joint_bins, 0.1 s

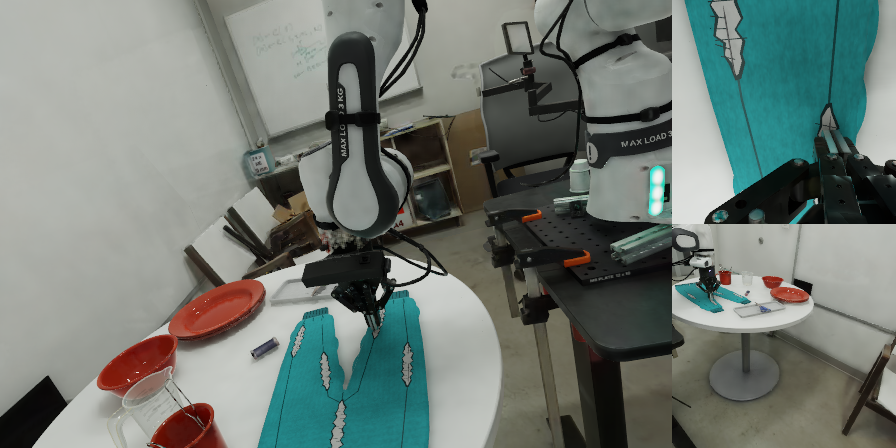R joints 21 36 -11 -135 29 169 85, 477 46 28, 1 0 -100, 98 -18 0, 2. Camera 346 679 439, 21 -93 -30, -95 -11 -30

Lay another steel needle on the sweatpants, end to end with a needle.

130 122 125 125 123 125 122 46
